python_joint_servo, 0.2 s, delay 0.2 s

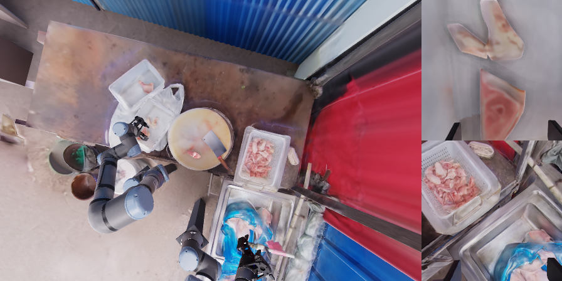R joints -73 -54 -112 -77 83 16, 376 -319 455, 46 1 -89, 0 -100 -1, 87. L joints -12 -82 -145 -43 90 65, 198 533 79, 0 1 -100, 20 -98 -1, 88. Camera 507 152 1364, 2 3 -100, 78 -63 -1
right.servo_j([-1.270, -0.949, -1.961, -1.348, 1.442, 0.273])
right.gripper.move(0.087)
left.servo_j([-0.217, -1.429, -2.532, -0.744, 1.572, 1.142])
left.gripper.move(0.088)

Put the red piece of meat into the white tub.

left.servo_j([-0.219, -1.442, -2.540, -0.726, 1.572, 1.139])
